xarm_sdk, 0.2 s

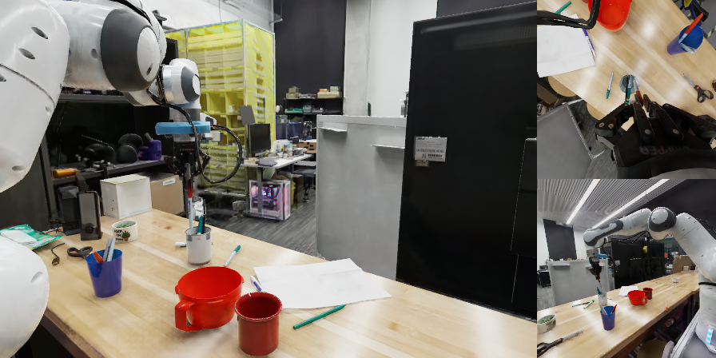R 614 304 230, -9 -9 -99, -56 83 -3, 12. Camera -38 -386 442, 82 53 -21, 54 -84 -1
arm.set_servo_cartesian([613.7, 303.6, 230.4, -178.4, -7.1, -145.8])
arm.set_gripper_position(120)

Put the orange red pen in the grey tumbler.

arm.set_servo_cartesian([614.4, 303.9, 175.9, -178.7, -5.7, -145.8])
arm.set_gripper_position(0)
